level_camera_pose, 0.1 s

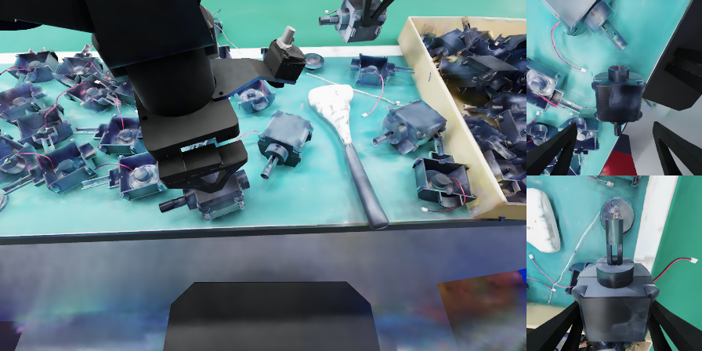R 176 208 460, 0 100 0, -15 0 99, 59. L -65 212 149, 0 100 1, 39 1 -92, 76. Base. Camera 316, 0 86 51, 100 0 0
R544552365500600500485500599059 L484553287500600501539501408076 B500500500

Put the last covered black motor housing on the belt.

R544551366499600501486499599018 L484553287500600500538500408076
